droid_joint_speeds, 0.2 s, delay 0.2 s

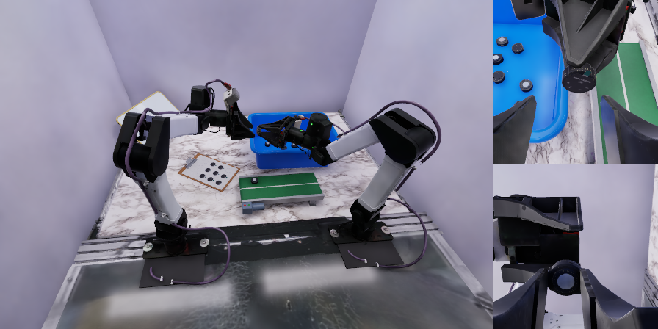R joints 31 87 33 58 -26 95, 297 -5 234, 55 83 6, -1 8 -100, 29. L joints -19 86 58 12 71 14, 300 42 239, -1 -99 -10, -100 1 3, 55. Camera -386 112 710, 73 -6 -68, -8 -100 0

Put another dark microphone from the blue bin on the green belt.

[-0.03, -0.15, 0.14, -0.65, -0.22, -0.63, 0.84, 0.07, -0.02, 0.13, -0.59, -0.48, -0.05, 0.38]
